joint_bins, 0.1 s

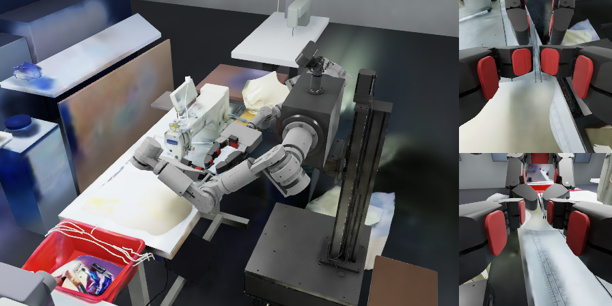R joints -61 56 29 -98 116 23 -78, 399 97 220, 25 95 -20, 97 -25 -1, 56. L joints -136 -85 95 -75 -69 115 70, 420 136 208, -21 -78 -59, -96 28 -4, 2. Camera -253 1516 1363, 31 -77 -56, -93 -37 0

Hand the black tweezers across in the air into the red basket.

124 125 131 126 130 130 124 234 127 129 128 130 128 128 129 0
